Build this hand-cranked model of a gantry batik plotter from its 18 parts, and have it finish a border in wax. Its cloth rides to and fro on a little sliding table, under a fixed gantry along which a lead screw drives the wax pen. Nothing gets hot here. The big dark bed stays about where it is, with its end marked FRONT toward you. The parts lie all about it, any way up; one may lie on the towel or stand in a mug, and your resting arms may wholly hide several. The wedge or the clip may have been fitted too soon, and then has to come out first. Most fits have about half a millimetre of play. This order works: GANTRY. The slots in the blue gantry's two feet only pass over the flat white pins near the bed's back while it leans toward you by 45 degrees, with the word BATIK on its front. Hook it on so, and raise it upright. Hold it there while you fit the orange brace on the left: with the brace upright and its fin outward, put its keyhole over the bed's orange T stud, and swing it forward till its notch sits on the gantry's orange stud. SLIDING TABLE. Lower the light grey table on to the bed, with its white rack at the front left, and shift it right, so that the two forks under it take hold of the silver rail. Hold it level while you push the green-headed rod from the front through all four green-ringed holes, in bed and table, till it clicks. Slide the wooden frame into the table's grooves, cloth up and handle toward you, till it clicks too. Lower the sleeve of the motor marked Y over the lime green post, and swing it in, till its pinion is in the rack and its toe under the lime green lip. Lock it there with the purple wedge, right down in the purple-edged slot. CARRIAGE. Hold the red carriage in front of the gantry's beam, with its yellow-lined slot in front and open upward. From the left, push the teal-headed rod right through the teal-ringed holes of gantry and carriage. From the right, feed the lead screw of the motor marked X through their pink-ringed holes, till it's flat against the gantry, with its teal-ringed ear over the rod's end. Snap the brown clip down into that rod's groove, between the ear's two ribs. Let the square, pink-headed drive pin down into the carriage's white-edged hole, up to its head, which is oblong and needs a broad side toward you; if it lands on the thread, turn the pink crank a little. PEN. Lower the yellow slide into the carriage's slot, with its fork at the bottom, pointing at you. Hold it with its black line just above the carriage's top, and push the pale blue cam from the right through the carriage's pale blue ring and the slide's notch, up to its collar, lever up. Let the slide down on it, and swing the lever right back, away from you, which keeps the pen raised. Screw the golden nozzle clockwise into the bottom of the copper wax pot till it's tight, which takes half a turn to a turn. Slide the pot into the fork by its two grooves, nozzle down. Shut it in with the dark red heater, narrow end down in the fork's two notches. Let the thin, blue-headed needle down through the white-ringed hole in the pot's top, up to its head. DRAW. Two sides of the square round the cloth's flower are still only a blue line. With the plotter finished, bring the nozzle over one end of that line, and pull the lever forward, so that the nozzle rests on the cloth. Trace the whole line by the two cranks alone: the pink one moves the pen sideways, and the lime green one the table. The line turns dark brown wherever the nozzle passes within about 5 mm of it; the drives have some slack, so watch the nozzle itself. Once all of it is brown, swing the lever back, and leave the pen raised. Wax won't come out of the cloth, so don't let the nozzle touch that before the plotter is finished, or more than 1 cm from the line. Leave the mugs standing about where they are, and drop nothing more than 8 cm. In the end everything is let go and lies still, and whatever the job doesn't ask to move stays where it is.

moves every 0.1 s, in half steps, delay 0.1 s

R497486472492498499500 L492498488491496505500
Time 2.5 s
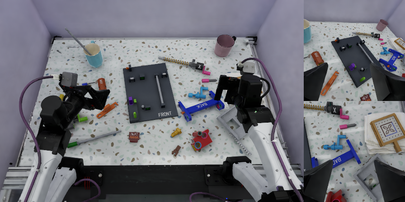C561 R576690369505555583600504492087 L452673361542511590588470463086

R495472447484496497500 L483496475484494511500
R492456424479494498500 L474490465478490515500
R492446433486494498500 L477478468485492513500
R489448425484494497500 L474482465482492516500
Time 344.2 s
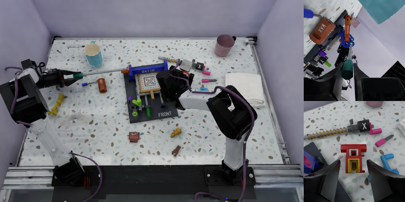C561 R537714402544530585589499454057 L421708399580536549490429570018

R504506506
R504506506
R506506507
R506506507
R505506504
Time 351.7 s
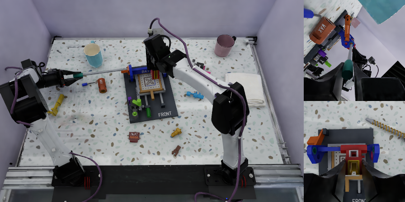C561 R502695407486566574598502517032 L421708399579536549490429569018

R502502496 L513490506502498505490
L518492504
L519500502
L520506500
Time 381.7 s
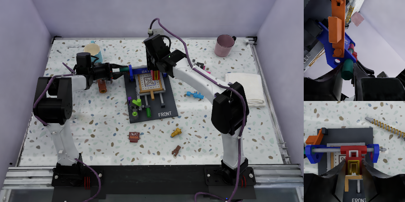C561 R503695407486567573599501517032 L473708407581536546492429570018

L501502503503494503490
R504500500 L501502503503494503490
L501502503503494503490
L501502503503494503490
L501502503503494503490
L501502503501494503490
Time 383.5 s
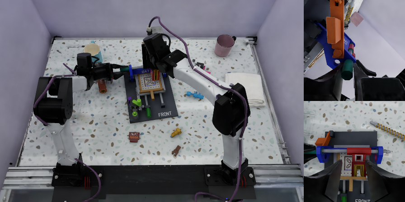C561 R500691407482564575598505520050 L473708407581535547491428568018

R526534496490506489500 L501500503497494503490
R526538490489506486500 L501502503497494503490
R519494476492506494500 L501500503497494503490
R514446467497508503500 L501500503498496504490
R530446472494516515500 L501500503498496504490
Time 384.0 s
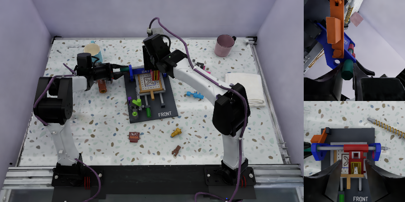C561 R503693404486568572598502517050 L473708407581535547491428569018

R545446482493524525500 L501500503498496504490
R555458498496534535500 L501500503498496504490
R561484509493540541500 L501500503498496504490
R563512516491542542500 L501500503498496504490
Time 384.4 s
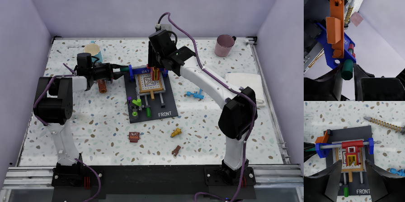C561 R509684403487566574599514505050 L473708407581535547491428569018

R551522522492540544500 L501500503498496504490
R545518522493540547500 L501500503498496504490
R542512523495540550500 L501500503497496503490
R545508522497540551500 L501500503497496503490
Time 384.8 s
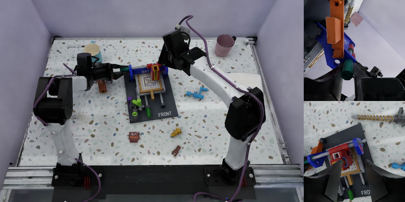C561 R519690406491568573594530483050 L473708407581535547491428569018

R545508522498540549500 L501500503498496504490
R545510522496540549500 L501500503498496504490
R545514522496540549500 L501500503498496504490
R548520521496540549500 L501500503498496504490
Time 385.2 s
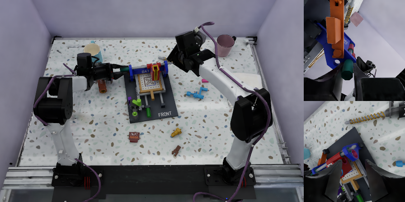C561 R528693409493568573580547463050 L473708407581535547491428569018

R548522519496540549500 L501500503498496504490
R548520521496540549500 L501500503498496504490
R547518523498540549500 L501500503498496504490
R546530524494540548500 L501502503497496503490
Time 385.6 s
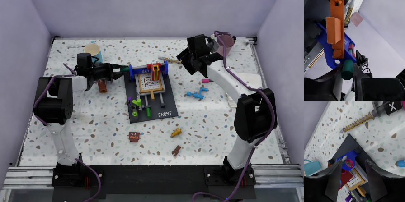C561 R538698412496570571560559446050 L473708407581535547491428569018

R547544523493540547500 L501500503498496504490
R547544523493540547500 L501500503498496504490
R547548523493540547500 L501500503498496504490
R550550522493540547500 L501500503498496504490
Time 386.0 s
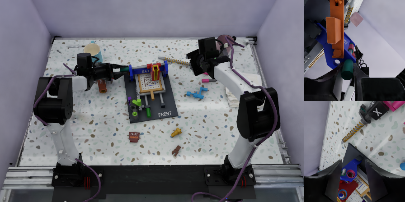C561 R547703414497571570535567434050 L473708407581535547491428569018

R549554523493540547500 L501500503498496504490
R549564523491540546500 L501500503498496504490
R549572523489540545500 L501500503498496504490
R546574520489536541500 L501500503498496504490
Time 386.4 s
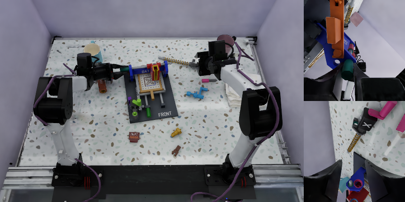C561 R558709418498572569504569428050 L473708407581535547491428569018

R539570515491530535500 L501500503498496504490
R533562510492524527500 L501500503497496503490
R521552507495518522500 L501500503497496503490
R509546510495510515500 L501500503498496504490
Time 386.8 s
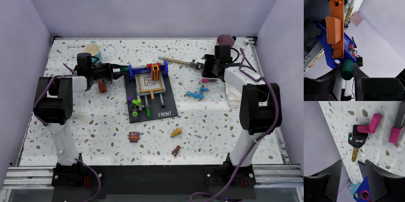C561 R563715419499573568488567427050 L473708407581535547491428569018

R499546513495506511500 L501500503498496504490
R496548514494502508500 L501502503497496503490
R497546512493502506500 L501500503498496504490
R494538513495502507500 L501500503498496504490
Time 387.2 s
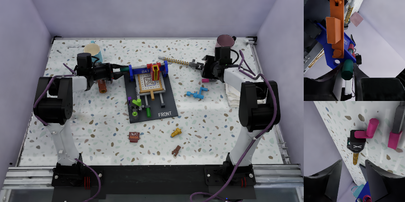C561 R563719420499574567484566427050 L473708407581535547491428569018

R493530517498502506500 L501500503498496504490
R492526518 L501500503498496504490
R494522519 L501500503498496504490
R495516517 L501500503498496504490
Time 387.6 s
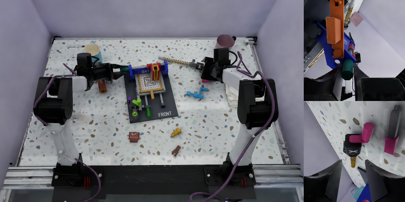C561 R563723421499575566483565426050 L473708407581535547491428569018

R495510515 L501500503498496504490
R496506514 L501500503498496504490
R496506514 L501500503498496504490
R495508511 L501500503498496504490
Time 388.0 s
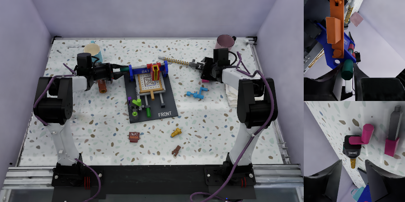C561 R563723421499575566483565426050 L473708407581535547491428569018

R496508509 L501500503498496504490
R496508505 L501500503498496504490
R497504501 L501500503498496504490
L501500503498496504490
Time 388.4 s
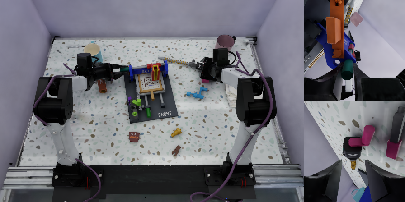C561 R563724423498575566482565426050 L473708407581535547491428569018

L501500503498496504490
L501500503498496504490
L501500503498496504490
R497508512 L501500503498496504490
R495516522 L501500503498496504490
R492522529502502501500 L501500503498496504490
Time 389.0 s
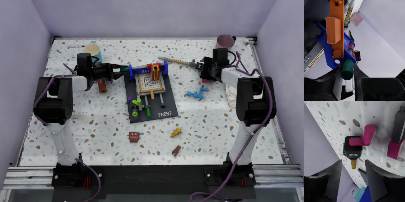C561 R563724424498574567482565427050 L473708407581535547491428569018

R494522519 L501500503498496504490
R493520512 L501500503498496504490
R488512512 L501500503498496504490
R487510514 L501500503498496504490
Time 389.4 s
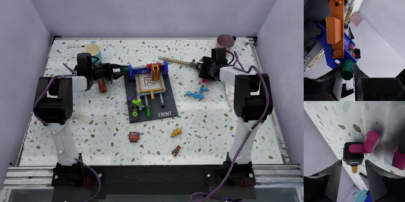C561 R563728427498575567480565427050 L473708407581535547491428569018

R485514513 L501500503498496504490
R483516510 L501500503498496504490
R483516510 L501500503498496504490
R484510506 L501500503498496504490
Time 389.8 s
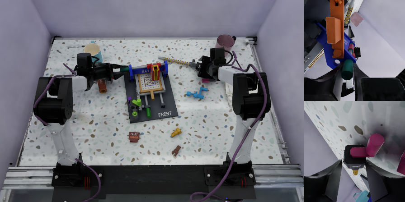C561 R561730429497574567480565427050 L473708407581535547491428569018

R488506503499498497500 L501500503498496504490
R491504500 L501500503498496504490
R492502499 L501500503497496503490
R493506495 L501502503497496503490
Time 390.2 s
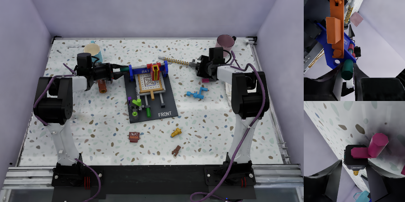C561 R561729430497574567480566427050 L473708407581535547491428569018

R493508495 L501500503498496504490
R494508493 L501500503498496504490
R498508495 L501500503498496504490
R502508496 L501500503498496504490
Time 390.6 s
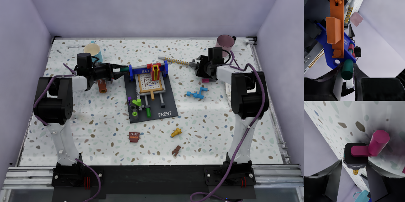C561 R559729430496574567481566427050 L473708407581535547491428569018

R504508495 L501500503498496504490
R504506495 L501500503497496503490
R502504496 L501500503497496503490
R502504496 L501500503498496504490
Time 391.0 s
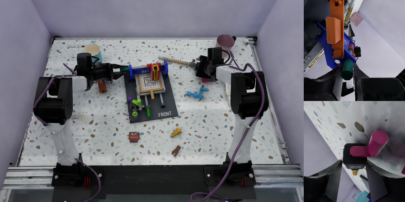C561 R560730430497574567481565427050 L473708407581535547491428569018

R502502496 L501500503498496504490
L501500503498496504490
L501500503498496504490
L501500503498496504490
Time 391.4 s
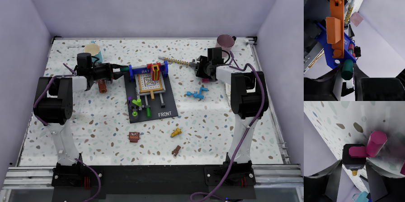C561 R560730430497575567481565426050 L473708407581535547491428569018

R501500498500500500460 L501500503498496504490
R500500500500498500460 L501500503498496504490
R500500500500500500462 L501500503498496504490
R500500500500500500465 L501500503498496504490
